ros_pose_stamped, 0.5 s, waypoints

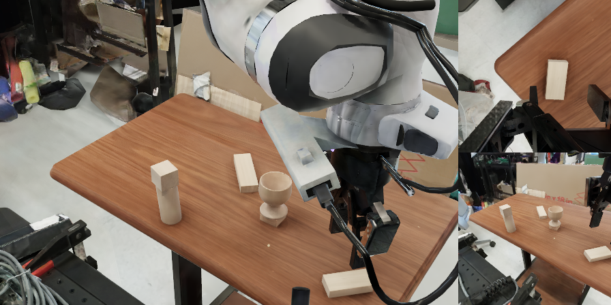R 497 -208 86, -1 0 -100, 58 81 0, 57. Camera 44 -403 550, 63 53 -57, 65 -76 0
pose: {position: {x: 0.4973, y: -0.2084, z: 0.0861}, orientation: {x: -0.307, y: -0.952, z: 0.001, w: 0.002}}
gripper: {position: 0.0571}

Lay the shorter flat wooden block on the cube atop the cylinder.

pose: {position: {x: 0.5077, y: -0.2190, z: 0.0586}, orientation: {x: -0.338, y: -0.941, z: 0.002, w: 0.003}}
gripper: {position: 0.0578}
